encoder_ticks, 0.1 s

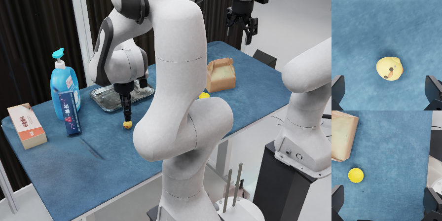R joints 1 -40 0 -153 1 112 45, 330 -243 298, -2 1 -100, -100 0 2, 85. L joints -6 7 -3 -147 1 155 58, 444 183 70, 0 0 -100, -92 38 0, 85. Camera -517 652 890, 66 -44 -61, -56 -83 0
2056,1597,2049,305,2055,3327,2565,85,1978,2133,2019,370,2058,3812,2713,85

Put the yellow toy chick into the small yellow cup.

2056,1597,2049,305,2055,3327,2565,85,1979,2128,2021,363,2056,3815,2722,85
